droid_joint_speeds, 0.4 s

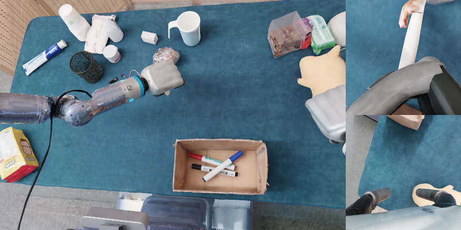R joints -22 -51 80 -114 -50 -10 -69, 333 -400 237, -9 -4 -99, 88 47 -10, 42, tips -14 94 120, -31 130 144, -34 76 91, -46 75 79, -60 76 58. L joints -86 -82 -7 -85 29 25 59, 450 0 119, -5 10 -99, 53 -84 -12, 17, tips 0 98 110, 20 123 138, 25 79 87, 42 76 78, 55 79 64. Camera 161 -191 859, 27 21 -94, 11 -98 -18

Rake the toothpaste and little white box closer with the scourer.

[0.00, 0.00, 0.00, 0.00, 0.00, 0.00, 0.00, 0.53, 0.000, 0.000, 0.000, 0.000, 0.000, 0.000, 0.000, 0.000, 0.000, 0.000, 0.000, 0.000, 0.000, 0.000, 0.000, -0.17, 0.13, 0.12, 0.04, -0.31, 0.05, 0.02, 1.00, 0.000, 0.000, 0.000, 0.000, 0.000, 0.000, 0.000, 0.000, 0.000, 0.000, 0.000, 0.000, 0.000, 0.000, 0.000]
